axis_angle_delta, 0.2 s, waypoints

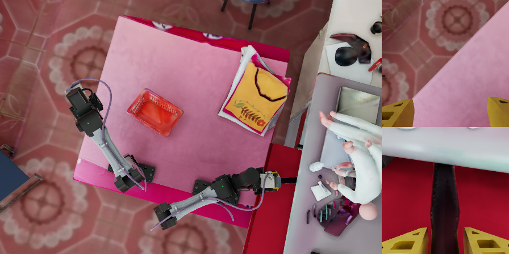R 99 -399 190, 28 -88 -38, -96 -30 -1, 23. L 179 391 287, 36 40 -84, 75 -66 0, 54. Camera -100 -104 1957, 18 5 -98, 27 -96 0

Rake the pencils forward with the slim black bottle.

right position: 1.3 -3.0 1.9; rotation: -0.64 -0.50 -0.58 7.7; gripper: 0.0
left position: 0.0 0.0 0.0; rotation: 0.74 -0.66 -0.07 0.1; gripper: 5.5
